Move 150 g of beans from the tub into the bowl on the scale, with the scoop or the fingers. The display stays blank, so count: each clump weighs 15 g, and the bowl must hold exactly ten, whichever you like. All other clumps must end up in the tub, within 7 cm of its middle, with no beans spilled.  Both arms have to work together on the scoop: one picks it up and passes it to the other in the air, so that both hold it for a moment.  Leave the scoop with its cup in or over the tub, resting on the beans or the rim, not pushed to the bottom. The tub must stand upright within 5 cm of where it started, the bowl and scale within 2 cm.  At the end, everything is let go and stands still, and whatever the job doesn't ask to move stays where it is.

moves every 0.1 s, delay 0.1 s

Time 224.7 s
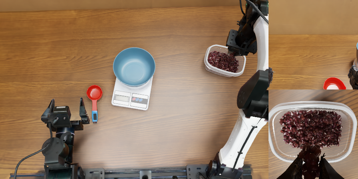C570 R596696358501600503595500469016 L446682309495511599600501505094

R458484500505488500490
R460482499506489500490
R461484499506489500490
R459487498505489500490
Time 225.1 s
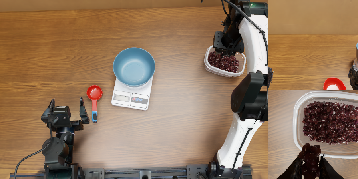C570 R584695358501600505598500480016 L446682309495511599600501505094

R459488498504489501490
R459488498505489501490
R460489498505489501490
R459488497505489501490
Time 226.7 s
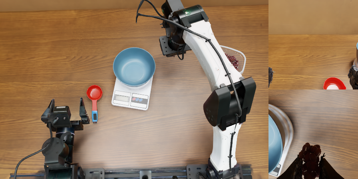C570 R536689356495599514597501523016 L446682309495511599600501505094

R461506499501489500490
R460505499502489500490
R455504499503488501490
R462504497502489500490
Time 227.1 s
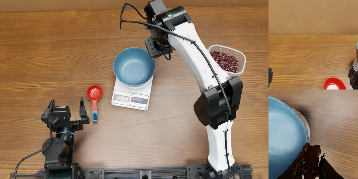C570 R522689356492598517593501536016 L446682309495511599600501505094

R465508497502490500490
R467511499503490501490
R469520499501490500490
R470527499500490499490
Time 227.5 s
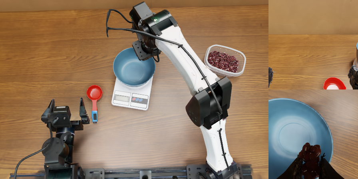C570 R512691355490598518589501545016 L446682309495511599600501505094

R477536498498493498490
R484539500499496498490
R491541498499497498490
R496545495497498498490
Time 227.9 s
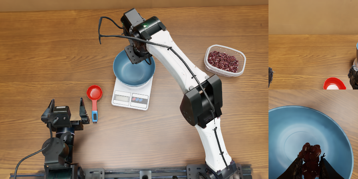C570 R506699356488598519587501550016 L446682309495511599600501505094

R497541493497498498490
R497535493497498498490
R497524494498498498490
R496517494
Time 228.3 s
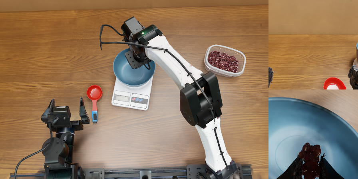C570 R506708355489598517586501550016 L446682309495511599600501505094

R496513495499498499514
R496512495499498499513
R496511495498498499509
R496510495
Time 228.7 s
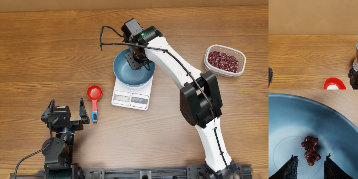C570 R506710355489598517586501550028 L446682309495511599600501505094

R496509496
R497508496
R499495498
R500480499
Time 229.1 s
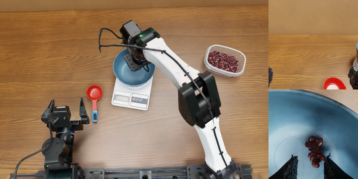C570 R505711354490598516586501552028 L446682309495511599600501505094

R499467502
R496457506503500502500
R496455507506500503500
R497457506506500504500
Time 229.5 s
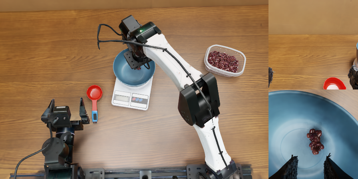C570 R505704353491598515586500552028 L446682309495511599600501505094

R502458503506503504500
R505452505508505506500
R516453504506508505500
R526449504505511505500
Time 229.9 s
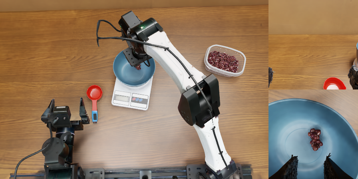C570 R505699353490598515586501551028 L446682309495511599600501505094

R534454505503513504500
R539462508502514503500
R540469507501514502500
R538472506500513502500
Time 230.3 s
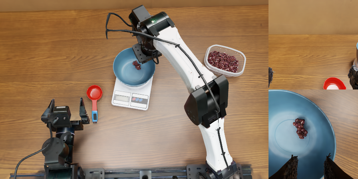C570 R515695354493599513591501542028 L446682309495511599600501505094

R538473504500513502500
R538473504501513502500
R538474503502513503500
R539475501502513503500
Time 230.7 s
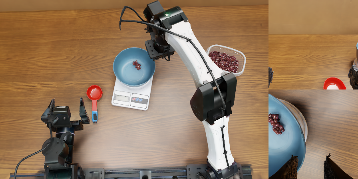C570 R527695355497600509595501532028 L446682309495511599600501505094

R539477499502513502500
R539479499502513502500
R538481499502513502500
R538481501502513502500
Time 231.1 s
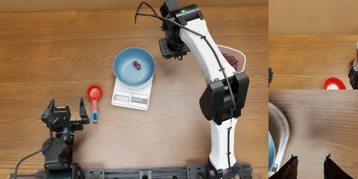C570 R539695355498600506598500521028 L446682309495511599600501505094

R538482502503513503500
R538483501503513503500
R537483501503513502500
R536483502503513502500
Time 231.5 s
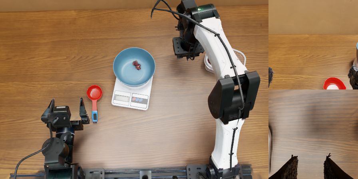C570 R551696355499600502600500509028 L446682309495511599600501505094

R536485502504513502500
R537487501503513502500
R537487501503513502500
R536487501503513501500
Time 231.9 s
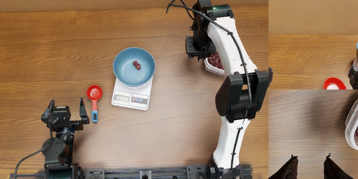C570 R562698356500600500600500498028 L446682309495511599600501505094

R535490501503513501500
R535492502503513501500
R536494501502513501500
R537497501501513501500
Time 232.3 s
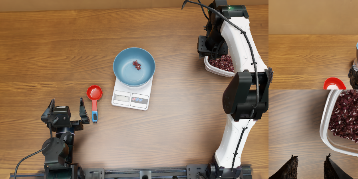C570 R573699356500600500599500486028 L446682309495511599600501505094

R525497501501509501500
R522500501501509500500
R520502502500508500500
R523505501500509500500
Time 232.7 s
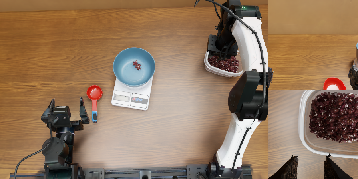C570 R581699356500600500598500478028 L446682309495511599600501505094

R520504501499508500500
R517502501500507500500
R515501501500506500500
R515499502500506500500
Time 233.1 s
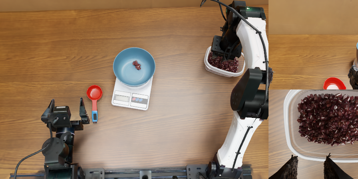C570 R586702356500600498596500474028 L446682309495511599600501505094

R516499502501507500500
R515498503501506500500
R515496503502506500500
R515497504501506500500
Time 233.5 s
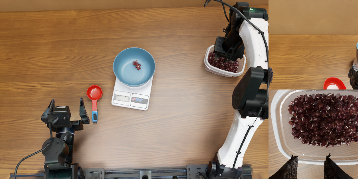C570 R588703356499600497596500471028 L446682309495511599600501505094

R512496504502505500500
R509495504502505500500
R507493504502504500500
R507493504502504499500
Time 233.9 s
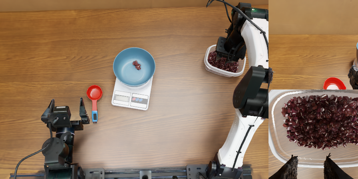C570 R590704356499600496595500469028 L446682309495511599600501505094

R507493504502504499500
R507492504503503500500
R506493503502503500500
R504495501
R502496502
